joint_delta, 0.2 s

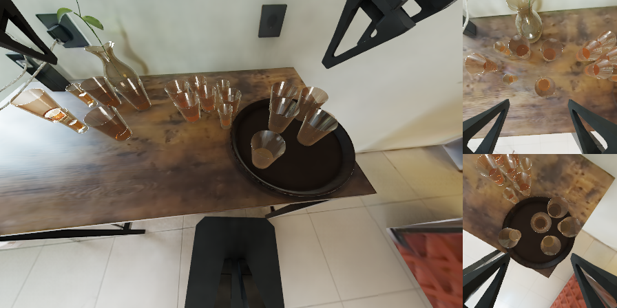R joints -106 48 76 -129 -102 -45 88, 457 -149 239, 27 21 -94, 62 -79 0, 99. L joints 125 -81 -103 122 91 43 -89, 463 397 222, 39 2 -92, 5 -100 0, 99. Torso joints 13. Base. Camera 216 26 327, 50 1 -86, 2 -100 0

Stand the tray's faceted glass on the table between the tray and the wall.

B510498499
